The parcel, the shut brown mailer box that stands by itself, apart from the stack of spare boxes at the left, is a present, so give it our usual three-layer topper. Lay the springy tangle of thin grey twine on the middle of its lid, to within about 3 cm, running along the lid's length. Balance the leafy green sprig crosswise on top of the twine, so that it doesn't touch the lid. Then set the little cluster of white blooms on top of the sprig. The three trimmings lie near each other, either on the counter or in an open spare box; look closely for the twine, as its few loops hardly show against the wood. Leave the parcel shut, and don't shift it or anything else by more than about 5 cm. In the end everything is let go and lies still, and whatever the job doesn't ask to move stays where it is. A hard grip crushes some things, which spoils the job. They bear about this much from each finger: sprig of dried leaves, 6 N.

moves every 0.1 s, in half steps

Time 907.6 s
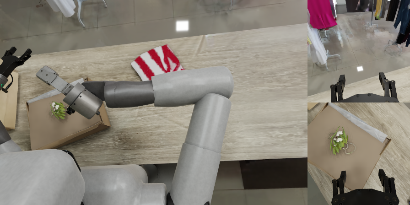C573 R405658299447581523553510585071e520614292 L338658358522527594598496478072e346675228

done
